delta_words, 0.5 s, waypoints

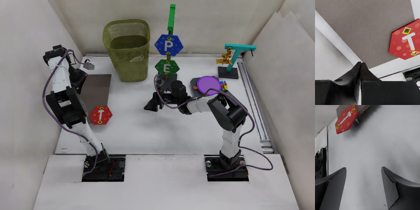R -50 838 485, -96 23 15, 26 57 78, 61. L -408 777 529, 9 99 14, 87 -2 -48, 0. Camera 943, 0 87 50, 100 0 0

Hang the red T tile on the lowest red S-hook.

R left 106 down 28 near 27 tipnear 40 cw 4 tipleft 2 open 1 L right 1 near 2 cw 1 tipright 1
